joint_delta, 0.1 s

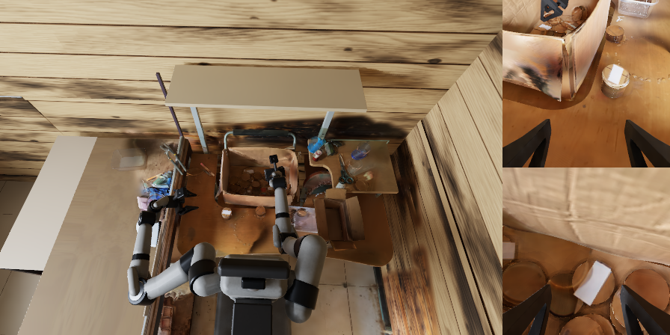R joints -4 -13 -3 -85 -23 51 -18, 606 -81 64, 64 19 -75, 26 -96 -2, 58. L joints 38 65 44 -119 38 2 -80, 356 294 200, 23 -84 -50, -96 -27 0, 62. Camera -96 -1 1373, 48 3 -88, 4 -100 -1

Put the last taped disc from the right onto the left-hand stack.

R468476539598495434517499 L500500500500500500500501
